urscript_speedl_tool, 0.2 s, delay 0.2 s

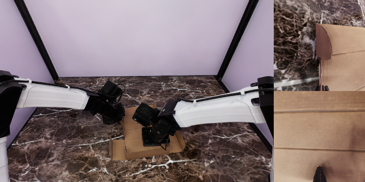R 55 564 323, -13 96 26, 99 10 11, 0. L -81 551 435, 36 87 33, 90 -42 14, 1. Camera 580, -1 65 76, 100 1 0

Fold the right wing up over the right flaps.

speedl(in_tool([0.000, 0.000, 0.000, 0.00, 0.00, 0.00]), a=5) # right
rq_move(255) # right
speedl(in_tool([-0.006, 0.018, -0.045, 0.00, 0.00, 0.00]), a=5) # left
rq_move(255) # left
